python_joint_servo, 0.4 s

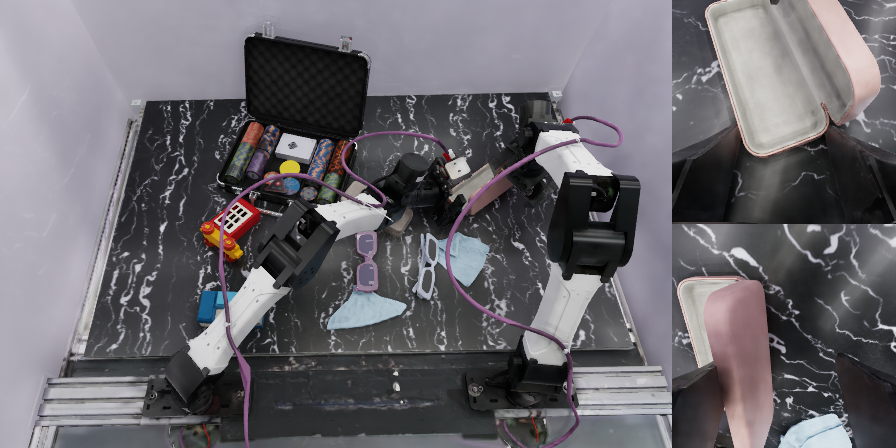R joints -6 115 85 -41 14 47, 429 -367 63, 30 -28 -91, -81 -58 -9, 87. L joints -47 155 118 16 26 9, 428 -244 19, 26 -90 -33, -96 -28 0, 70. Camera -180 29 965, 50 1 -86, -2 -100 -2
right.servo_j([-0.108, 2.001, 1.487, -0.717, 0.236, 0.827])
right.gripper.move(0.087)
left.servo_j([-0.820, 2.713, 2.058, 0.280, 0.448, 0.163])
left.gripper.move(0.070)

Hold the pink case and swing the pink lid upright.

right.servo_j([-0.140, 1.917, 1.448, -0.754, 0.237, 0.772])
left.gripper.move(0.063)
